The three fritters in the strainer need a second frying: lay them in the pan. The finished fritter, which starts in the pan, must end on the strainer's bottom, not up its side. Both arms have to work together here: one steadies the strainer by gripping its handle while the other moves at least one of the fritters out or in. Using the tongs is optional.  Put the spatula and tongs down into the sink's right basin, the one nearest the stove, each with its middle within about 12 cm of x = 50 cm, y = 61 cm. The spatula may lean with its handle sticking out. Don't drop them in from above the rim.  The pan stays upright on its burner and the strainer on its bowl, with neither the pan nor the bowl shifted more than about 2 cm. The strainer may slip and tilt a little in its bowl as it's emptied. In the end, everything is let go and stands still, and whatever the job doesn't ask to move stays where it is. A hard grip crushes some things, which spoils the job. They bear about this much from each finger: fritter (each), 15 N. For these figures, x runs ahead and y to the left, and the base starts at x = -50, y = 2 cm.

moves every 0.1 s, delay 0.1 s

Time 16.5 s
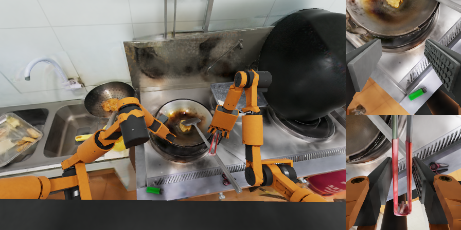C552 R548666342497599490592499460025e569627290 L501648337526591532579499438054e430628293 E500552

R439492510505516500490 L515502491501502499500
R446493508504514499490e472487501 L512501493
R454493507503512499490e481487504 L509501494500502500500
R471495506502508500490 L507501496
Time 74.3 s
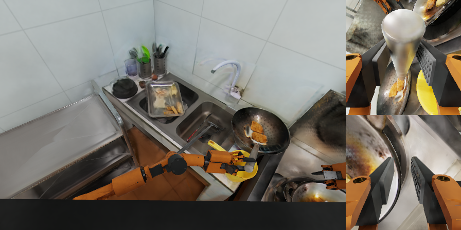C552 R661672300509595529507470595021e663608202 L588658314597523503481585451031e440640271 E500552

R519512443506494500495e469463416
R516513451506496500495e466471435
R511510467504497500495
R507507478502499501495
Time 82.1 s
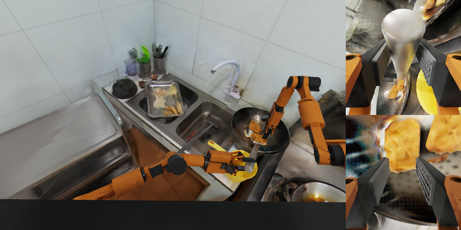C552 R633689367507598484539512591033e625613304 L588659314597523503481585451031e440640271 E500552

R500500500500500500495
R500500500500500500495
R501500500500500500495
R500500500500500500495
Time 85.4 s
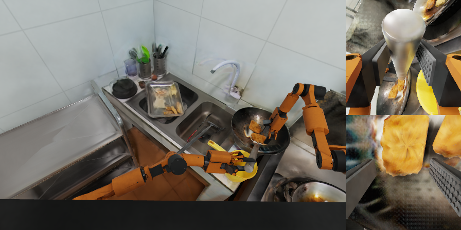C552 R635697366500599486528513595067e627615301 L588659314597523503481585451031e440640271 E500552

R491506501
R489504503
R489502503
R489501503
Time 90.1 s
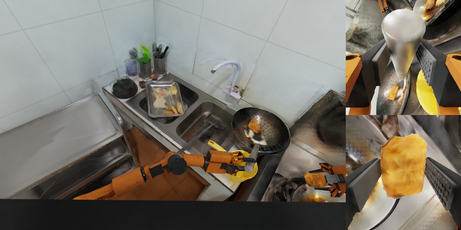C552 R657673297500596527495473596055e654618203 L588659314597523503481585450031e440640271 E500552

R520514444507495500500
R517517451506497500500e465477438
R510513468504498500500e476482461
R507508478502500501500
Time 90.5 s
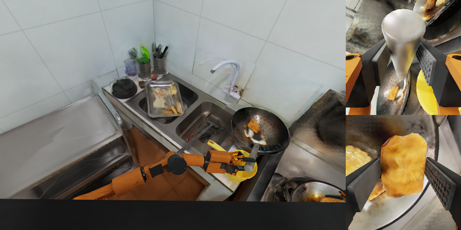C552 R664678277498593536489464593055e643610177 L588658314597523503482585450031e440640271 E500552

R503503491
R501502497
hold
hold
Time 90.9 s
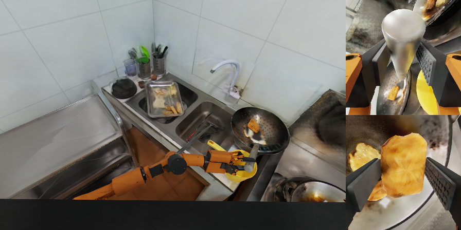C552 R665679275497593537489463592055e640609174 L587658314597523503482585450031e440640271 E500552

hold
R500505503
R500511505
R501521510
R502530514
R502534516499500500500
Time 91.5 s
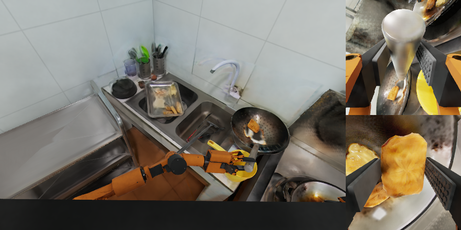C552 R665687280497593537489463592055e639613177 L587658314597523503482585450031e440640271 E500552

R502534516
R501527514
R500521511
R499515507500500500515
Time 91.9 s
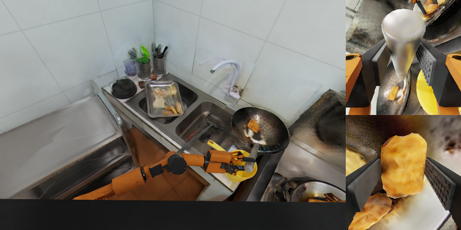C552 R666699285497593536489464592055e639619183 L587658314597523503482585450031e440640271 E500552

R499510505500501500516
R500505503500500500512
R500501501
hold
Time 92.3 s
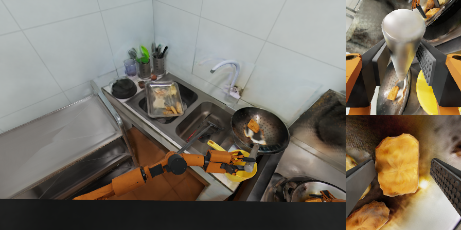C552 R666702286497593536489464592068e638621184 L587658314597523503482585450031e440640271 E500552

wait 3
R500494497
R500488495
R500475492
R501464490500501500500
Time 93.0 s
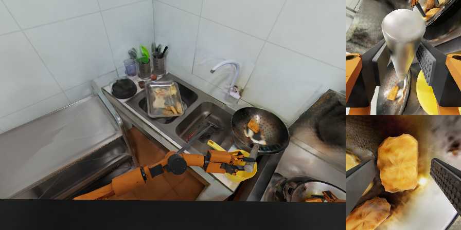C552 R666696284497593536489464592068e640619184 L587659314597523503482585450031e440640271 E500552

R497456505499504501500
R492451520498507501500
R487457538497508501500
R484466547497510501500
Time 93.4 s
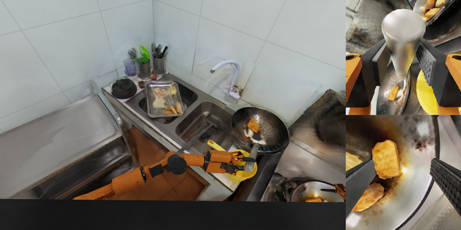C552 R662678291498594533501467594068e648617191 L587658314597523503482585450031e440640271 E500552

R483479556497511501500
R481491560497512501500e521517578
R480496562497513501500e509519583
R480497562497512501500
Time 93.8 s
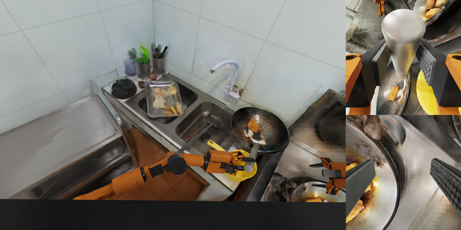C552 R654673314502596528520472594068e655623221 L587659314597523503482585450031e440640271 E500552

R479497563497513501500
R477497562496513502500
R476497562497513502500
R477497562497514502500
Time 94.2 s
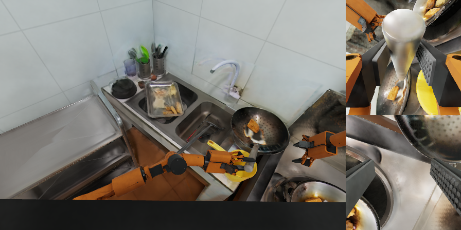C552 R646673339505597522540478589069e648629254 L587659314597523503482585450031e440640271 E500552

R477498561496514503500
R476499561497513503500
R476505560497513502500
R477510559496513502500
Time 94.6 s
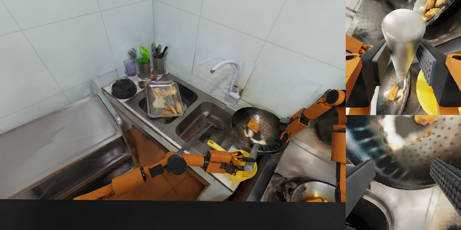C552 R637674364505599515559485579069e635626282 L587659314597523503482585450031e440640271 E500552

R479513551497511502500
R482514543498509501500
R488511529499506501500
R492506518499503501500
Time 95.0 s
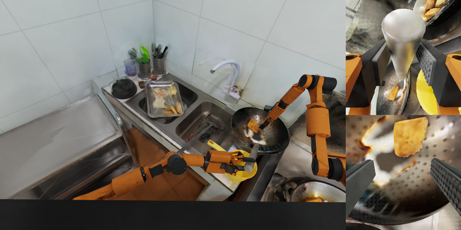C552 R629680382504599511569489571069e624619298 L587659314597523503482585450031e440640271 E500552

R497502508
R499499503
hold
hold
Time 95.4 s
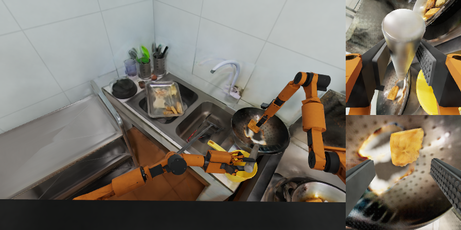C552 R629681384504599510570490570069e622618301 L587659314597523503482585450031e440640271 E500552

hold
R501506500
R502512501501499499500
R503524501501497499500
R505534501501496499500
R505534501500496499500
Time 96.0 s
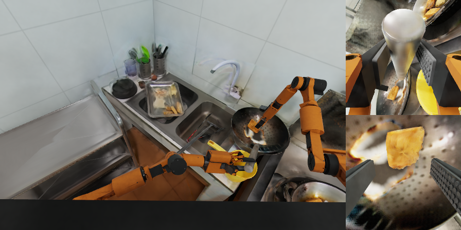C552 R631690385505599512568488572069e622619299 L587659314597523503482585450031e440640271 E500552

R503531501500497499500
R501523502
R501517502
R500508501
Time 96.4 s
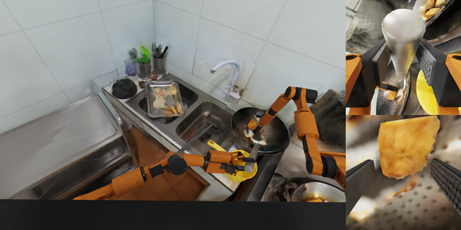C552 R632700385505599512566488574069e621620298 L587659314597523503482585450031e440640271 E500552

hold
R500499500500500500495
R500499500500500500495
R500499500500500500495
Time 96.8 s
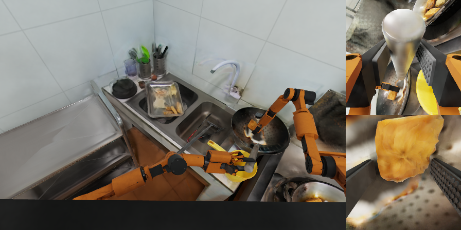C552 R632701385505599512566488574065e621620298 L587659314597523503482585450031e440640271 E500552

R500499500500500500495
R500499500500500500495
R500499500500500500495
R500499500500500500495
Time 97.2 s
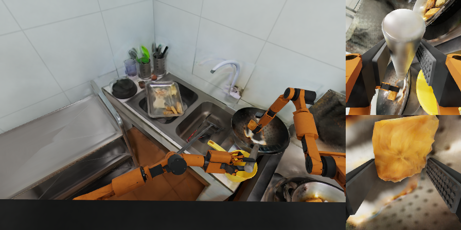C552 R632700385505599512566488574060e621620298 L587659314597523503482585450031e440640271 E500552

R500499499500500500495
R500499500500500500495
R500500501500500500495
R500500500500500500508
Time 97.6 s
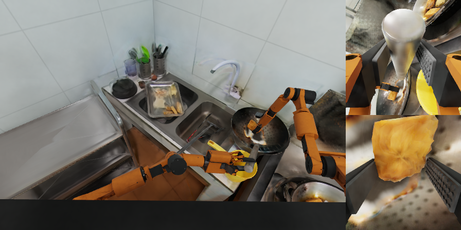C552 R632700385505599512566488574059e621620298 L587659314597523503482585450031e440640271 E500552

hold
hold
hold
R500495500
R500489500
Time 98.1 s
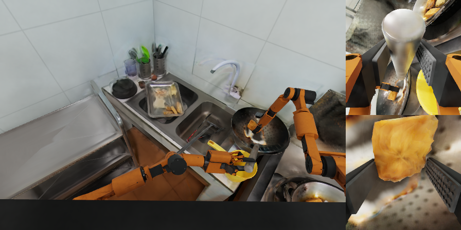C552 R632700385505599511566488574059e621620299 L587659314597523503482585450031e440640271 E500552

R500484500
R500480500
R500482500
R501486500
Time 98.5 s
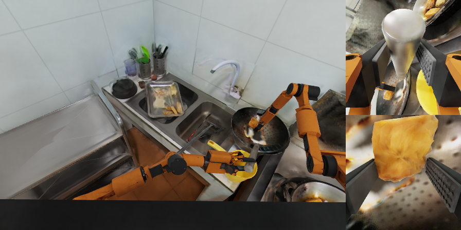C552 R631692385505599511566488575059e622620299 L587659314597523503482585450031e440640271 E500552

R501493500
R500498500
hold
hold
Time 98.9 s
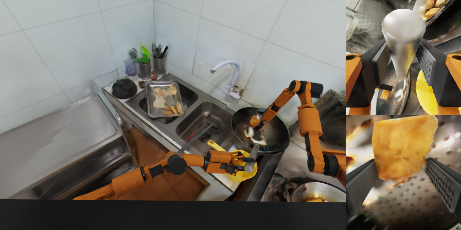C552 R631691385505599511566488574059e623619299 L587659314597523503482585450031e440640271 E500552

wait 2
R501493499
R501487499
R505479486498496500500
R509471473496492499500
R516468461495489499500
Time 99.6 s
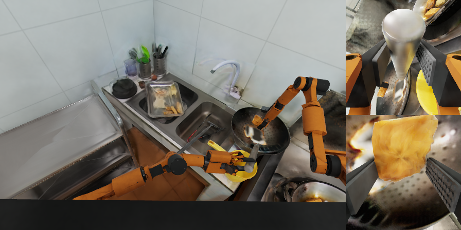C552 R633681379505599509561490578059e626619297 L587659314597523503481585450031e440640271 E500552

R519469452494487499500
R522480445493486498500
R522490442493484498500
R523498439492484499500
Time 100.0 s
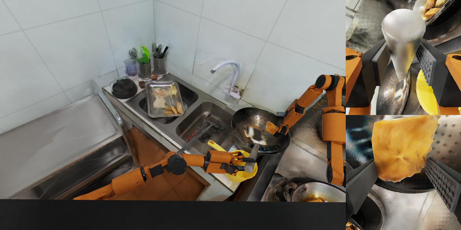C552 R641672357506600501542497591059e637621287 L587659314597523503481585450031e440640271 E500552

R523500439492484499500
R523500439492484498500
R523500439492484498500
R523501440492484498500
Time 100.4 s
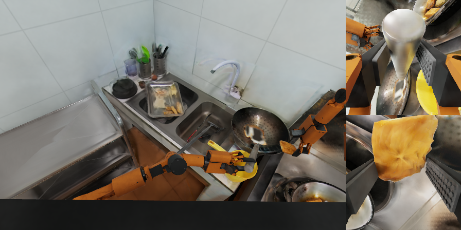C552 R650672332509599491518507598059e649623271 L587659314597523503481585450031e440640271 E500552

R523501440492484498500
R522500439492484498500
R523500438492484499500
R523500439492484499500
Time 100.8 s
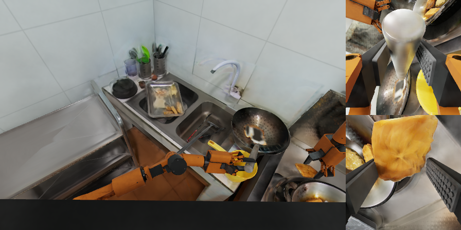C552 R659672306515597483493519598059e659621251 L587659314597523503481585450031e440640271 E500552

R523500439492484498500
R522501439492483498500
R522502439492483498500
R523505439492484498500
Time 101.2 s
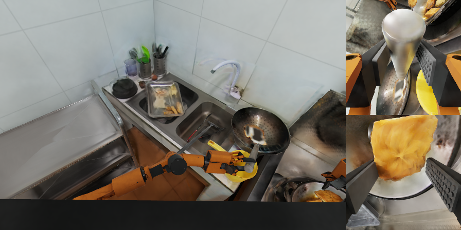C552 R668673281523595476470530591059e669611230 L588659314597523503481585450031e440640271 E500552

R523508439491484498500
R519509446492486498500
R516509453494488499500e517450467
R511506468496491499500e513461480
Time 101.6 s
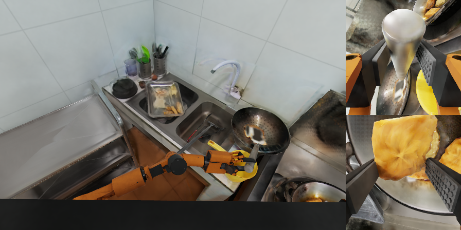C552 R675677259530591473452539579059e676596212 L588659314597523503481585450031e440640271 E500552

R508503479497495499500
R504502491
R502500497
hold
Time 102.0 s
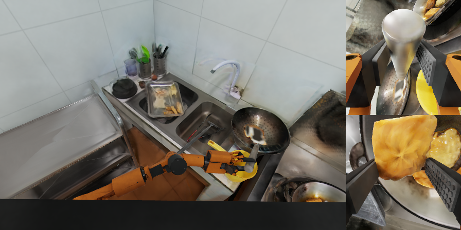C552 R677677254532591472449541576059e678587208 L588659314597523503481585450031e440640271 E500552

hold
hold
R502506498
R504511497
R509521493
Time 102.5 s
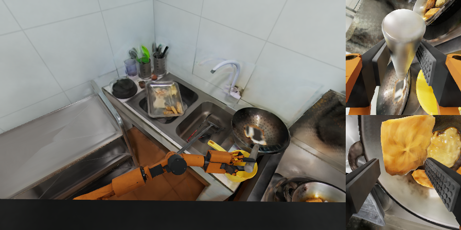C552 R678679254532591472449541576058e678588207 L588659314597523503481585450031e440640271 E500552

R513530491500501500500
R514534489500502499500
R514534489
R510528490500501500500
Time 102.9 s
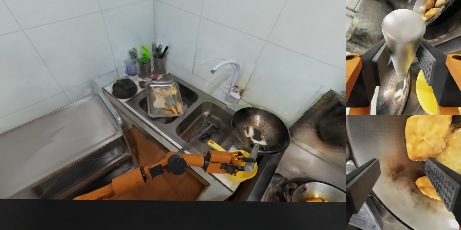C552 R684693250532590472450541576058e676590204 L588659314597523503481585450031e440640271 E500552

R507522492
R505515495500501500515
R503510496500501500515
R501505498500500500511
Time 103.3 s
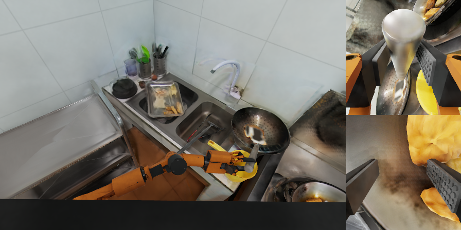C552 R687699247532590471451542576070e674593203 L588659314597523503481585450031e440640271 E500552

R500502500
R499502501
R499502501
hold
hold
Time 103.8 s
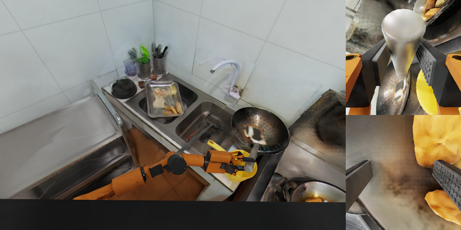C552 R688699247533590471451542576073e674593202 L588659314597523503482585450031e440640271 E500552

hold
R497495501 B501501507
R495488503 B501501508
R488476508501501502500 B501501507
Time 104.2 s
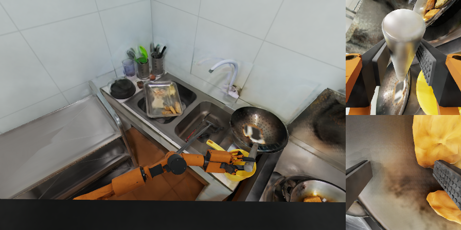C552 R686698249532590471451542577074e675591203 L587659315597523504482585450031e440640271 E500552

R483466514503502502500
R473475520509507509500
R462489525515513517500
R464496521515513517500
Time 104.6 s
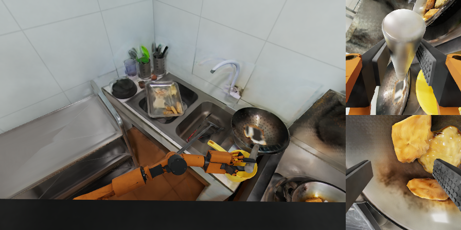C552 R674688257516597482455523586073e677585201 L588659314597523503481585451031e440640271 E500552

R469499517513511515500
R478500510509508510500
R487500506505505506500
R493501502502502503500
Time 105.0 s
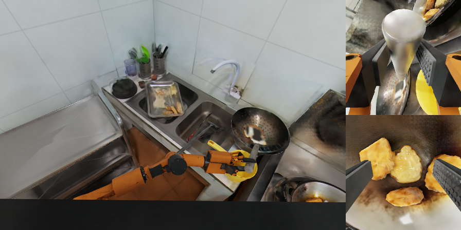C552 R664687263499600495464504593073e675581195 L588659314597523503481585451031e440640271 E500552

R498500501
hold
hold
R497507500501501502500
R495513501501502505500
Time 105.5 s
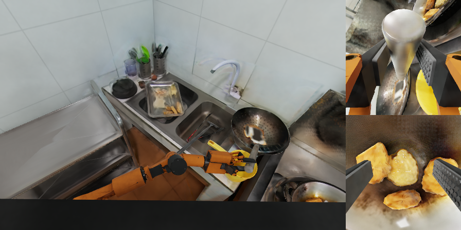C552 R664688263497600496464503593073e673583194 L588659314597523503481585450031e440640271 E500552

R490523503502504508500
R487531505503505510500
R487530504502504509500
R489526504502503507500
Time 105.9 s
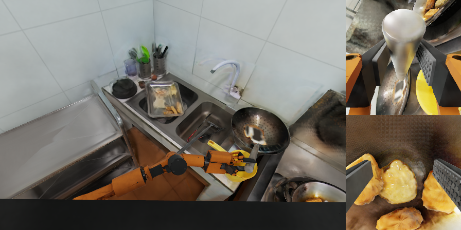C552 R659700264485599499469496595073e670591192 L588659314597523503481585451031e440640271 E500552

R493520503501501504500
R496515501
R500509498499500499500
R503505494497500497500
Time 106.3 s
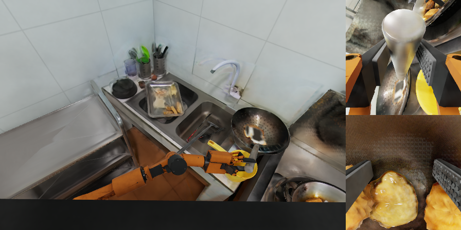C552 R658706264482598500470495595073e667597193 L588659314597523503481585450031e440640271 E500552

R505503493496500497500
R506501493496500497500
R507500494497499497500
R508501495497499497500
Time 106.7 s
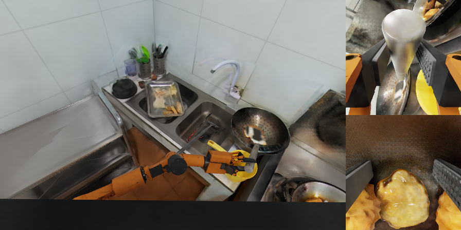C552 R660707261486599494471501596073e668597194 L588659314597523503481585450031e440640271 E500552

R508501499499500496500
R509501503501500495500
R509501504502500495500
R509501503502500495500
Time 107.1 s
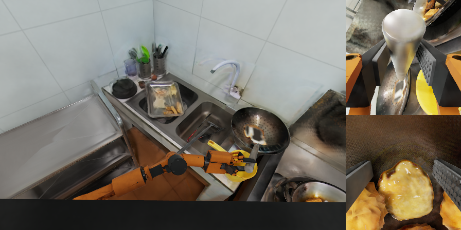C552 R664708262493600494471503596073e668597195 L588659314597523503481585450031e440640271 E500552

R507501502501500496500
R506500502501500497500
R504500502
hold
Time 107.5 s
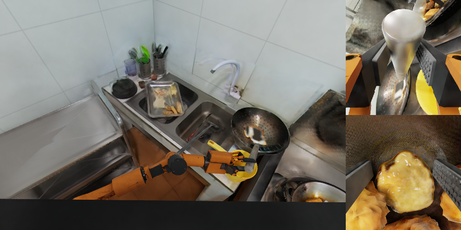C552 R666708262497600496471503596073e668596194 L588659314597523503481585450031e440640271 E500552

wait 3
R502501500
R502501500500500500495
R500500500500499500495
hold
hold
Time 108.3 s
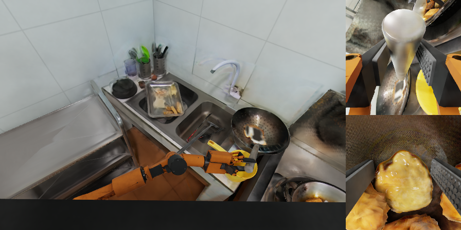C552 R666708262497600496470503595068e668596194 L588659314597523503481585450031e440640271 E500552

hold
hold
R500500500500500500495
R500500500500500500495
R500500500500500500495
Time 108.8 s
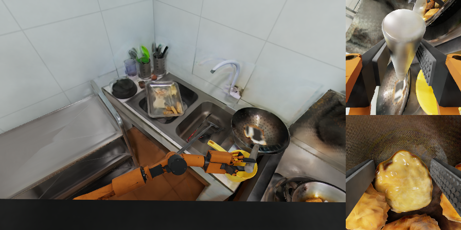C552 R666708262497600496470503595066e668596194 L588659314597523503481585450031e440640271 E500552

hold
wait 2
R500500501500500500495
R500500501500500500508
hold
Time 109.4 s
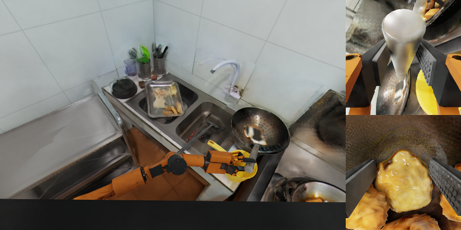C552 R666708263497600496470503595066e668596194 L588659314597523503481585450031e440640271 E500552

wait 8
R499499499
R497497499
R495496499
R493494498
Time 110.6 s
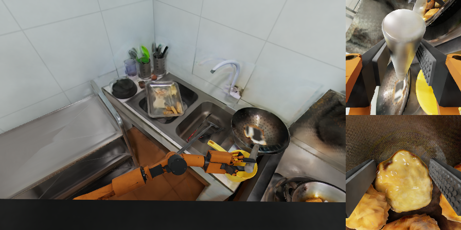C552 R665707262497600496470503595066e668595194 L588659314597523503481585450031e440640271 E500552

R493490497
R494486497
R497481499
R498479499
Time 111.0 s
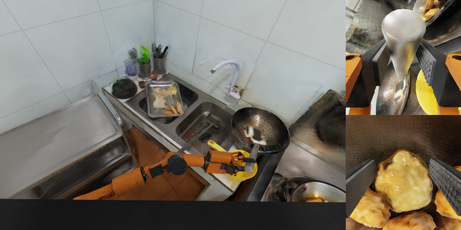C552 R663701262497600496470503595066e670592193 L588659314597523503481585450031e440640271 E500552

R499482499
R499487499
R499493499
hold
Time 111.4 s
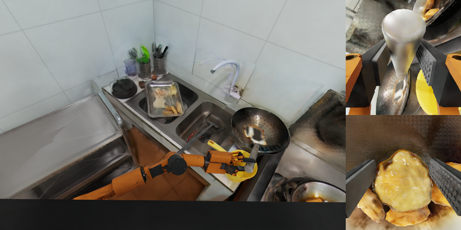C552 R662696261498600496470503595066e671587192 L588659314597523503481585450031e440640271 E500552

hold
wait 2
R500494501
R500488501
R497476511
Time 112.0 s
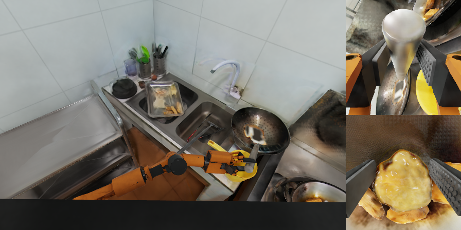C552 R662693262497600496470503595066e673585194 L588659314597523503481585450031e440640271 E500552

R493466521
R490460534500499501500
R488458541
R486469552
